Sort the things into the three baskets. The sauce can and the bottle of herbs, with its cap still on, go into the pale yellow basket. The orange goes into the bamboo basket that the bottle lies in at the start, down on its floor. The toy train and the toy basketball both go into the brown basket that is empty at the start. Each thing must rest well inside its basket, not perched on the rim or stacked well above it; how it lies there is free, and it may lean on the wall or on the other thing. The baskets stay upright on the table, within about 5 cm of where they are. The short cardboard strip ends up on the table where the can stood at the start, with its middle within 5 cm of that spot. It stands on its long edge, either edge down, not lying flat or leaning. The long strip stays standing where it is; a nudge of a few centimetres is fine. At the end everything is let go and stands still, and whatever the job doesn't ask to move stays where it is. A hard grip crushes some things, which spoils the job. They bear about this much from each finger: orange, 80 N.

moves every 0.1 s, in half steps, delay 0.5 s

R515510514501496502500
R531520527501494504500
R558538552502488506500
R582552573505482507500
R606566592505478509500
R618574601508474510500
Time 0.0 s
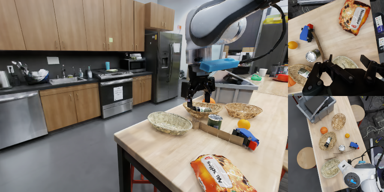C519 R558556376513599492410508458089e618460286

R617574599508474510500
R611572595507474508500
R597562583506476506500
R584556577506478506500
R569546565506480504500
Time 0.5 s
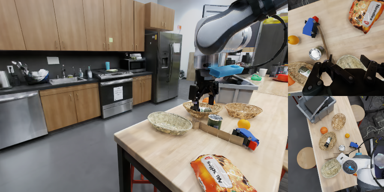C519 R569562386508599494413504451089e618460289

R558538558504484505500
R542528547504486505500
R531520540504490505500
R517510530504494505500
R507504521501496504500
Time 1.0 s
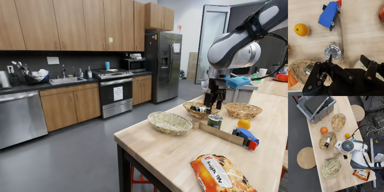C519 R589575402503600498420501440089e618461298

R501498516
R498496513
R500496513
R499498511
R501498508
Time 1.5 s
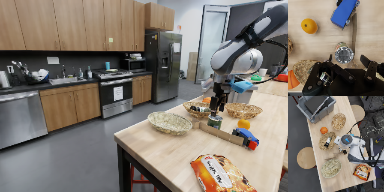C519 R596580408502600499424501435089e617461303

R502500506
R501500504
hold
hold
hold
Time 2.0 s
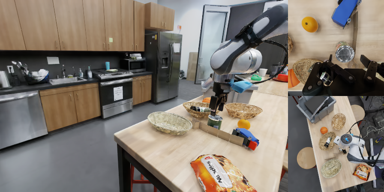C519 R596580409501600499425500434089e617461304

hold
R497516499
R496532499
R496546499
R496558499
R495556498
R494550496
R496538495
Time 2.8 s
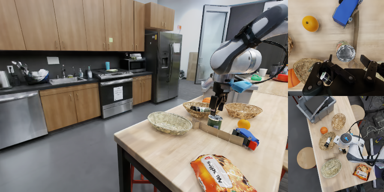C519 R596580410501600499425500434089e617462305

R495528493
R495516491503500501460
R495508491503500501460
R495504491503500501460
R495502491503498501460
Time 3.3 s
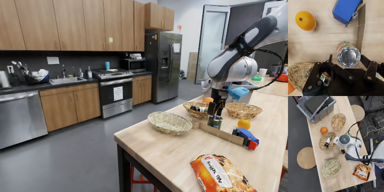C519 R596589411501600499425500434089e615463311

R497502491503498501460
R497502491502498499460
R496502489502500499460
R497502491
R497502491
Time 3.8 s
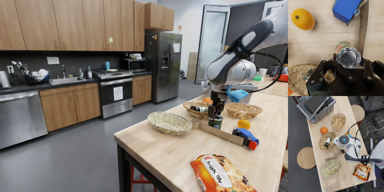C519 R596591411501600499425500434068e614464312

R497502491
R497504491
R499484492
R500466494
R498432494
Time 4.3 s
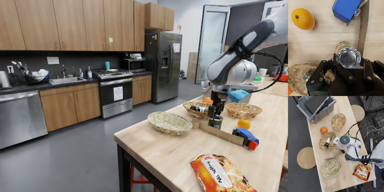C519 R596591411500600500425500434068e614463312

R497398497
R476362498499492498490
R454338501499482498490
R410368497499474498490
R375406495499470496490
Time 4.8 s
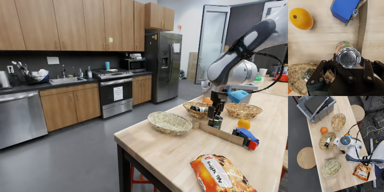C519 R595591410500600501425500433068e615463310

R351446492499466496490
R341472492498466494490
R345488499496470495490
R351494505496472495490
R384524513496480495490
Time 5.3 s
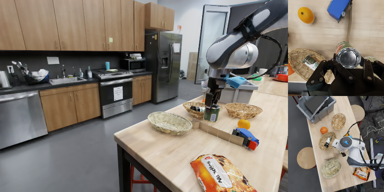C519 R585573408498600501431500427068e616461302

R414550519496486495490
R452568525497494497490
R476576534
R491568535
R496556531
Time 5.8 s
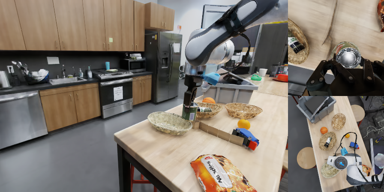C519 R555571402499600502450501413068e611462304

R499536528
R500522525
R502506523
R503500520
R503500520
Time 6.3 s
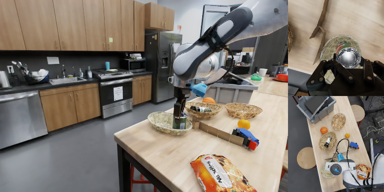C519 R546585402500600499454499411068e605465313

R503500520
R503500520
R503500520
R504500518
R503500516
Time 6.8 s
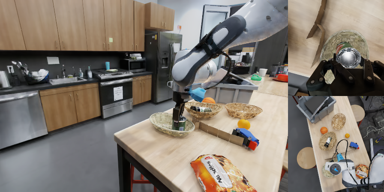C519 R546589402500600499454499411068e603466316

R502498512
R500498506
hold
hold
hold
R501500496
